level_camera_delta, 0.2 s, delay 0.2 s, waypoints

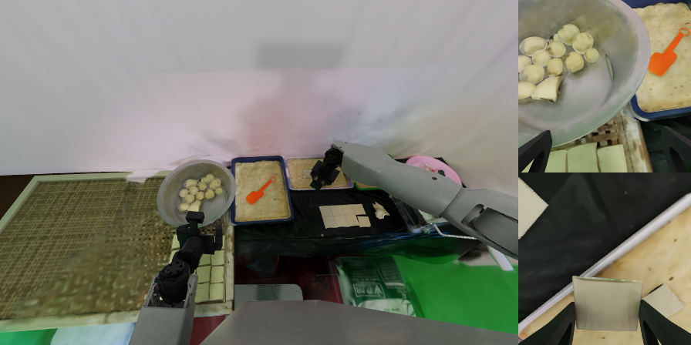R 295 701 423, 0 100 1, -80 -1 60, 51. L -168 597 179, 7 62 79, 100 0 -8, 89. Base. Head 0 56. Camera 785, 1 83 55, 100 -2 0

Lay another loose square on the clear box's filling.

R531498539501545500499 L500500500499500500499 B500500500
